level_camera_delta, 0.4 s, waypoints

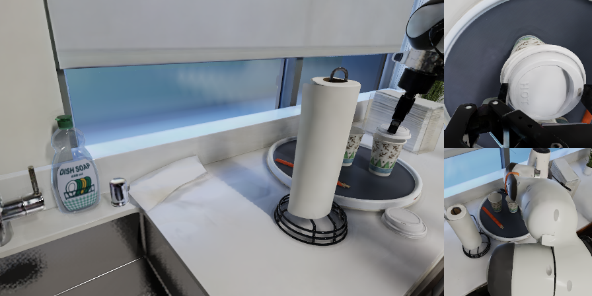R 501 253 756, -11 99 7, -59 -1 -81, 77. Camera 416, 2 41 91, 100 -5 0

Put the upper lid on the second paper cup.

R499510507502499500488
